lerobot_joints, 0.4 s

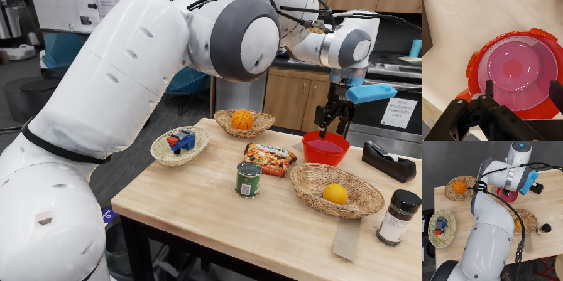R joints -21 40 3 -69 -1 110 -73, 708 -244 110, 0 -1 -100, -82 58 -1, 67. Camera -99 -320 482, 73 47 -49, 55 -84 2
{"j1.pos": -20.9, "j2.pos": 39.6, "j3.pos": 2.6, "j4.pos": -68.6, "j5.pos": -1.0, "j6.pos": 109.8, "j7.pos": -73.0, "grip.pos": 76}

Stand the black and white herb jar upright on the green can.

{"j1.pos": -25.3, "j2.pos": 30.5, "j3.pos": 2.5, "j4.pos": -79.1, "j5.pos": -0.1, "j6.pos": 110.7, "j7.pos": -77.6, "grip.pos": 81}
